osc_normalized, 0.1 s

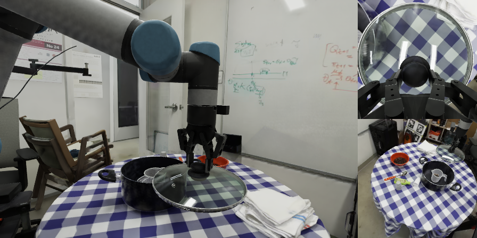R 622 -190 197, -1 1 -100, 41 -91 -1, 44. Camera 348 -548 369, 50 86 -12, 87 -50 2

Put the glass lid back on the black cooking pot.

[-0.023, 0.163, 0.001, 0.000, 0.000, 0.000, 0.92]
